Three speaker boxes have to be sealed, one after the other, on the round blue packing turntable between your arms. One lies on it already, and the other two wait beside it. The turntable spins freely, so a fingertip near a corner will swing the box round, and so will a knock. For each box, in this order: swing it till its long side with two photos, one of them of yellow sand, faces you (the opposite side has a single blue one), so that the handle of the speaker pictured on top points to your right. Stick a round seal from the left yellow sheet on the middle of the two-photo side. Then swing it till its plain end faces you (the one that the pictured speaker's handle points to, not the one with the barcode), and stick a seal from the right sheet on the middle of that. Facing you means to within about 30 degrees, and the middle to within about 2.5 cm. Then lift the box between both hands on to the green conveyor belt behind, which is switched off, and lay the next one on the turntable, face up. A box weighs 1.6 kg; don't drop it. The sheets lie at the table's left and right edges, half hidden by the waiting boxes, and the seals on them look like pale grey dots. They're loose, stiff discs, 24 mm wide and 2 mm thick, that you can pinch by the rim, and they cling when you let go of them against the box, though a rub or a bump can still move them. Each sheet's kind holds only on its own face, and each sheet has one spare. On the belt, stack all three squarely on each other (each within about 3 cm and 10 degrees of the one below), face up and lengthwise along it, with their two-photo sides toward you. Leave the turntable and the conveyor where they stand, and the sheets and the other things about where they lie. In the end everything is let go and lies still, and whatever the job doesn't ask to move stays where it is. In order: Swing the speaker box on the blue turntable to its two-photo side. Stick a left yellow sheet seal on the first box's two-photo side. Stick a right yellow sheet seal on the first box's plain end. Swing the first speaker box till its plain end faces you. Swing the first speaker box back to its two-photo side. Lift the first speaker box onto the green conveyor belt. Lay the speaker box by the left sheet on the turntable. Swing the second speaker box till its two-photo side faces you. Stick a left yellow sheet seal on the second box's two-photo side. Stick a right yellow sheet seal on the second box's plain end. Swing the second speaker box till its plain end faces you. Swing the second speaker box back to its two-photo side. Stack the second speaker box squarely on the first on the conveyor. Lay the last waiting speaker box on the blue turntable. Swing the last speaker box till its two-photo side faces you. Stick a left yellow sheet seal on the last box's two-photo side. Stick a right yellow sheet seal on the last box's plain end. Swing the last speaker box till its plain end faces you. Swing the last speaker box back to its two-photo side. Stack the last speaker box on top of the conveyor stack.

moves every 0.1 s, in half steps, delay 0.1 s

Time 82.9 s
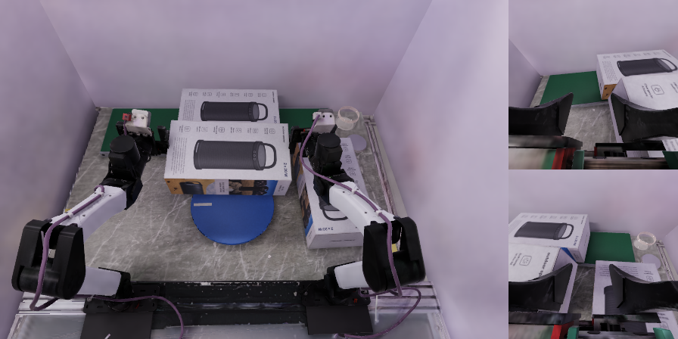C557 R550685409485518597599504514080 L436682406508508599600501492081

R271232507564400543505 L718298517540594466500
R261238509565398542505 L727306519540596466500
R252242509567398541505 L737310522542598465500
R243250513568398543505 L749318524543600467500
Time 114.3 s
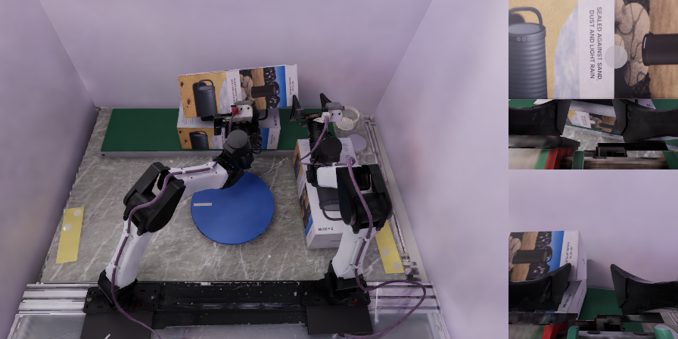C557 R554664427486451586598503518086 L494683424479487597598503521085

R592498470463504494500 L495438467521504483500
R579482467465500493500 L494438470521504483500
R549446462475494493500 L494438470521502483500
R530426463484492494500 L494442470519502483500
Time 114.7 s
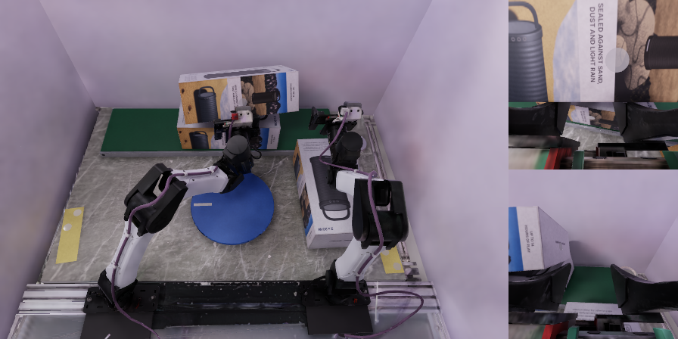C557 R571675425491478597599502510086 L494685422480486597598501521085

R511420474493492494500 L494446470517500484500
R500412485502492495500 L495450472517500484500
R495404489514494496500 L495454472517500484500
R495394489523496497500 L495458474517500484500
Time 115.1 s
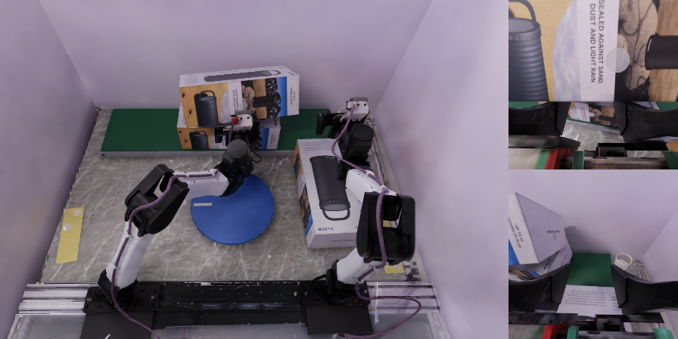C557 R574679422488499599599503512086 L495687420480486597598501520085

R498382490532498498500 L494462474517500484500
R499370492539498499500 L494466476515500485500
R500360494543498499500 L493470479515500485500
R500354494545498498500 L494474481515498485500
